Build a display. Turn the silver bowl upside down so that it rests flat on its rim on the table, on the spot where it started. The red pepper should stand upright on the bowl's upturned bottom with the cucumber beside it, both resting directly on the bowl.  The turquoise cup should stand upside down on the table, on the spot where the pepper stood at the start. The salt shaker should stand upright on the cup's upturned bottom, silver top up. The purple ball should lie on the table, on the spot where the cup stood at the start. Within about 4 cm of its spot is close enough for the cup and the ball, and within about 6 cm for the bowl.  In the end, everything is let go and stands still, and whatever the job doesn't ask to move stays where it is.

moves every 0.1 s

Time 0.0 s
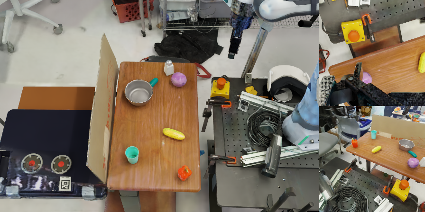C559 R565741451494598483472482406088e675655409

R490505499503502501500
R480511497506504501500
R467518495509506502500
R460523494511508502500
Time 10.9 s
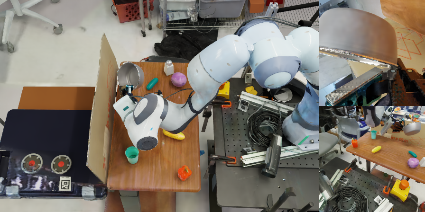C559 R463785444469538587482588456006e575685405

R524477498509493472495
R525473499509494472495
R526470499509494472495
R526467499508494472495
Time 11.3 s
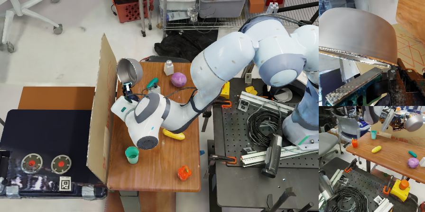C559 R466779444472536589508593465006e577681404

R526466499508494472495
R526468499508494472495
R526471499508494472495
R526477498508494472495
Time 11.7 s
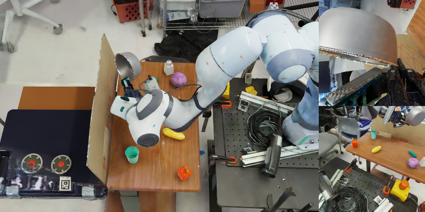C559 R468772444474534590530592474006e580677404

R526481498508494472495
R526487498508494472495
R525491498507494472495
R525497498507495472495
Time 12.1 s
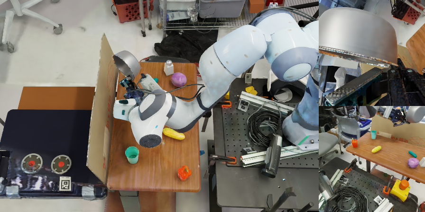C559 R472768444476532592557581487006e582675403

R524501499507495472495
R524506499507495472495
R523510499507495472495
R523517500507495472495
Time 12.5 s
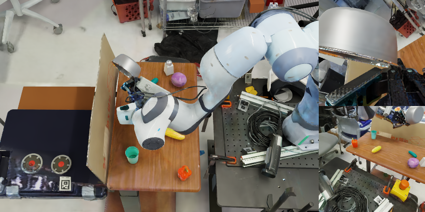C559 R475770444477531592575567496006e582675403

R521522500507495472495
R520528501507496472495
R519531501508496472495
R517528502508496472495
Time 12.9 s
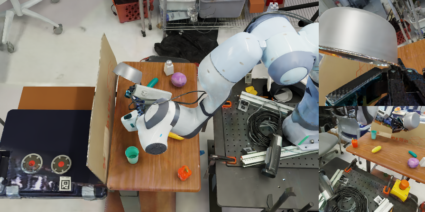C559 R480779445480529594591542506006e580678402

R516524502508496472495
R514519503508495472495
R512515503508495473495
R510517503507495473495
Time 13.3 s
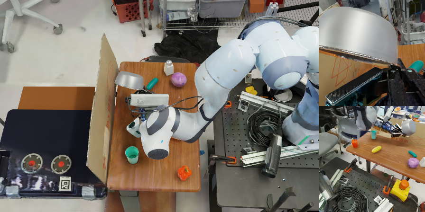C559 R484786445483528595598515513006e577682401

R509519503507495474495
R506515503506497480495
R505514503506497481495
R503512502506497481495
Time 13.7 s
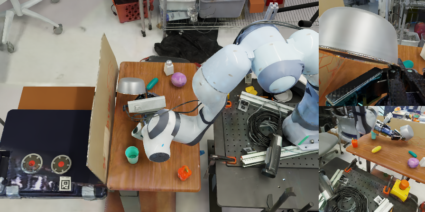C559 R486792446484526595598494518005e575685401

R502510502505497483495
R501509502506497481495
R501507502506497480495
R501504502505498483495
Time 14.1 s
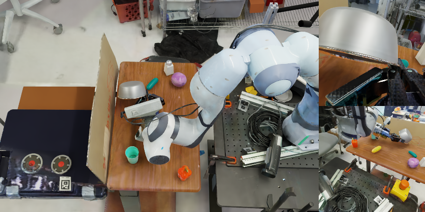C559 R487796446486525596595476520005e573688400

R501502502505497481495
R501499502506497478495
R501500502505498481495
R501503501504498486495
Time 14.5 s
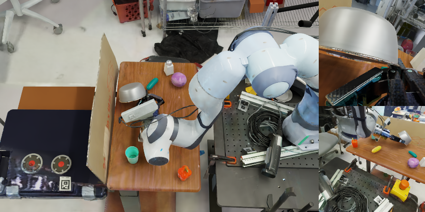C559 R487797447486523596588459522005e572690400

R501505501503499490495
R501503501502500493495
R500500500502500496495
R500498500502501497495
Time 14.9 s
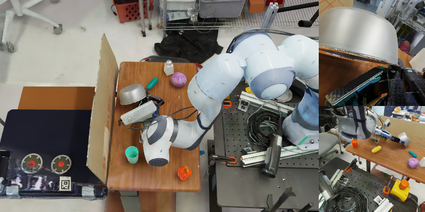C559 R487799447487522597586454523005e571691400

R500497500
R500497500
R501498500
hold
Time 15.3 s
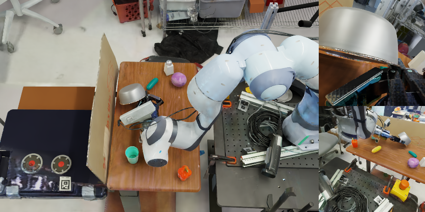C559 R487798447487521597585452522005e571692399

hold
R502500500
R502501499
R502501499
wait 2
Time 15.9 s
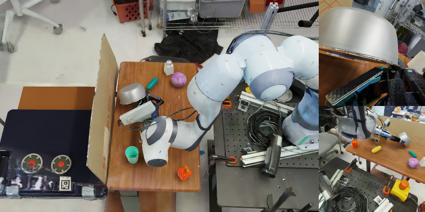C559 R487798447488521597585451521005e571692399

hold
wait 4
R500504500499500500495
R500508500
R500510500
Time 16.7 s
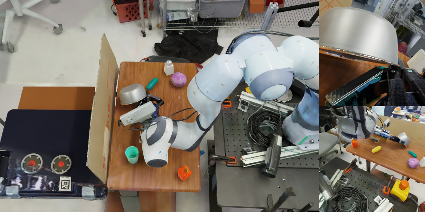C559 R488799447488521597585451521005e571692399

R500512501
R500510501
R499507501
R498504501498500502514
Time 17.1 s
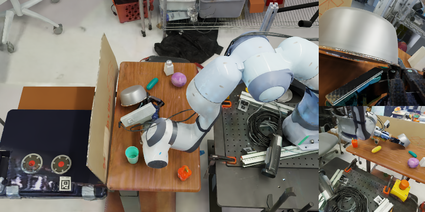C559 R488801447488521597584450521006e570694399

R498502501498500502511
R499502501498500502511
R499503501499500502508
R500503501
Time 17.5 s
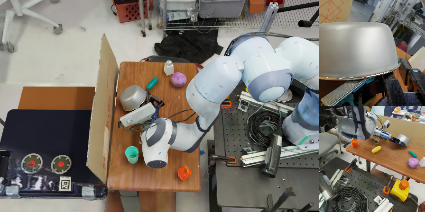C559 R487800447488521597585451521017e570694399

R500503501
R500503501
R500503501
R500503501
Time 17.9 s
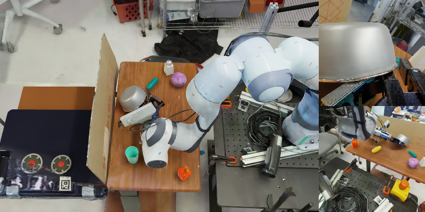C559 R488801447489521597585452521017e570694399

R500503500
hold
R501505499496501505500
R503508499492503510500
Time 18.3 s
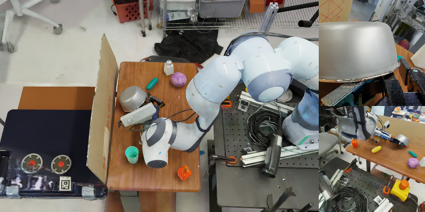C559 R487802447488523597587455521017e570694399

R506511499489506515500
R508512499487508519500
R510511498485508521500
R511510496484508521500
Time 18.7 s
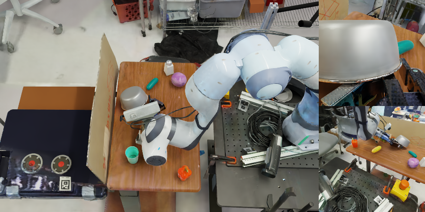C559 R488807447490532594594472520017e570694401

R512507496485508520500
R513505496486508519500
R513500492490505513500
R512497487493503507500
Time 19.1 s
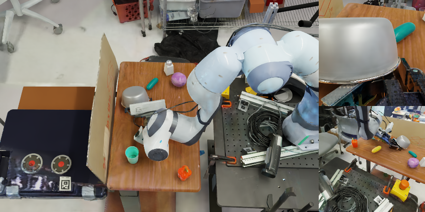C559 R489812446489543590599494514017e571691404

R514494479494501502500
R515493473495500500500
R520492469494500499500
R524492467494500499500
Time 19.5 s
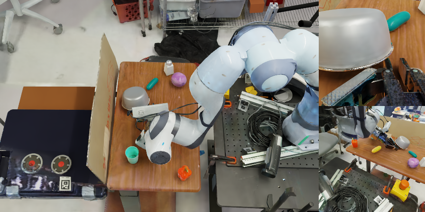C559 R491812440490547588599496514017e572689404

R522481470496500499500
R518470473
R513464482494502502500
R511461489489504505500
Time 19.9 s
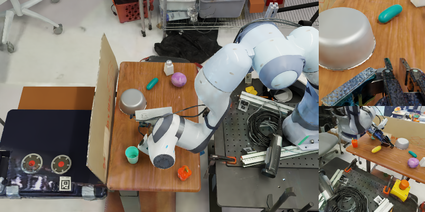C559 R495809431490552585599498513017e575684402

R508462503484506507513
R507463514480507508513
R507469523478509508520
R508473525477509507510
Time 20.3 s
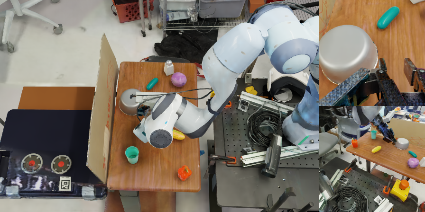C559 R493799434492568573599510502035e583674409

R508479525477509506519
R507484524478509505510
R505488525478509505510
R504492527479509504500
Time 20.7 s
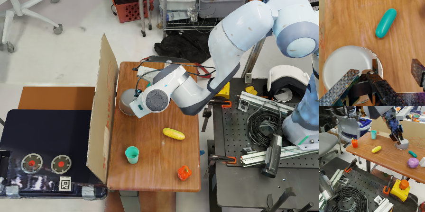C559 R492796443494582556597517486050e589668418

R503494530479509503500
R502496531478510503500
R500496529478510502500
R498496527479510502500
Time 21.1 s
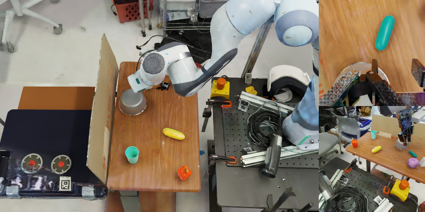C559 R492795454496593537593516468050e592667426

R496496523479510501500
R494498520479511501500
R493505516478511500500
R492512514478511499500
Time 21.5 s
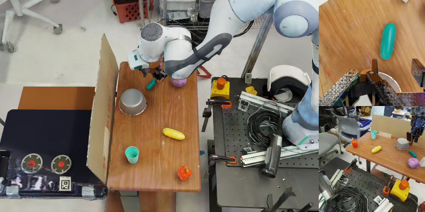C559 R492793461497598519587512453050e594668432

R494520507482508498500
R496524501486505497500
R498524495489502496500
R499519492492500496500
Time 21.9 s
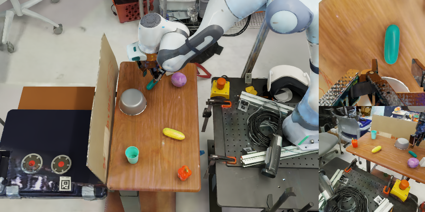C559 R490800465497600503581504442050e591673439

R499515493494499496500
R500511494496497497500
R501510494497497497500
R502510494498496497500
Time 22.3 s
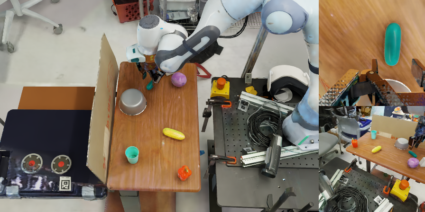C559 R490803464498600501580502441050e590675441

R502510495498496497500
R501509495499496498500
R501507496499496498500
R500504496499496498500
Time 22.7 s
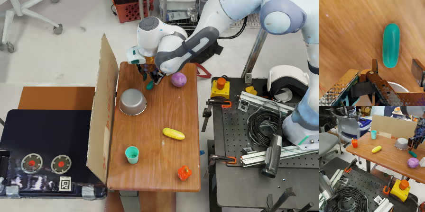C559 R490805464499600500580501440050e589676441

R500503497499496498500
R499502497499496498500
R500502497499496498500
R501502496499497498500
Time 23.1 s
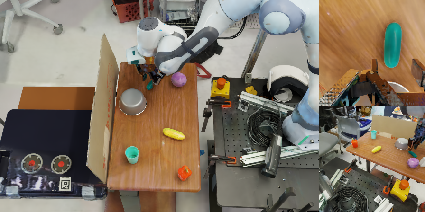C559 R490806464499600500581501442050e589676442

R502501497
R502500498
R501499499
hold
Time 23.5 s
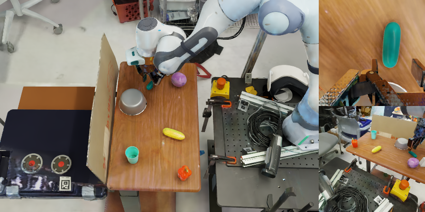C559 R490806463500600499582499443050e588677442

hold
hold
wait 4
R504500505494500505500
R507499510488500509500
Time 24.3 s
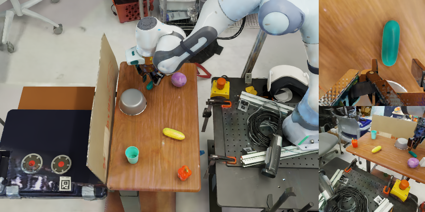C559 R490806463499600496582498443050e589677443

R510499515483500513500
R512499520482500515500
R510500515488500512500
R506501507494500508500
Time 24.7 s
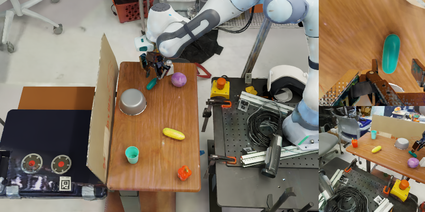C559 R494805469490597479582496443050e595677451

R501501499498500506500
R497500493500500504500
R497506493501500504500
R498510496501501503500
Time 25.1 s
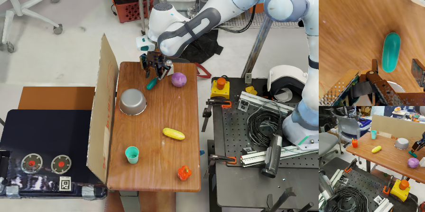C559 R493806467488597477583498444050e595677452

R499514497
R499514499
R498510500
R498509501
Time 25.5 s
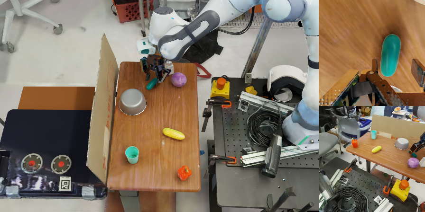C559 R493809466487596477583497444050e595679453

R498508501
R497509501
R497510501
R498509502
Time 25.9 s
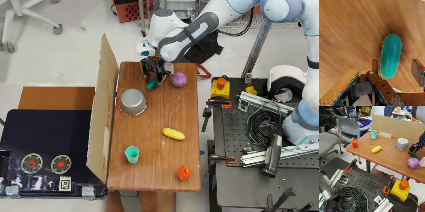C559 R493811465487596476583497444050e594680453

R498506504
R498504505503500501500
R499502506503500501500
R498501506503500501500
